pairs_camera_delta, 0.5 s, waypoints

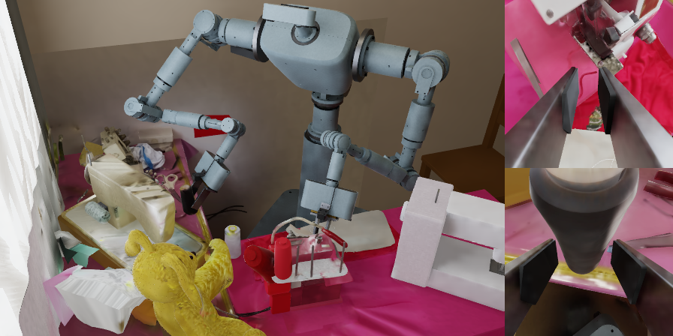R -214 118 1762, -54 83 15, -46 -45 77, 59. L 199 221 1486, -22 97 11, -91 -24 34, 20. Camera 1132, 0 -83 -56

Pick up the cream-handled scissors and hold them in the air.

R: position x=+26 y=-52 z=+2 rotation rx=+8.8 ry=-5.4 rz=-1.0 grip=+14 | L: position x=+6 y=+11 z=+1 rotation rx=-0.2 ry=+0.1 rz=+0.3 grip=-5
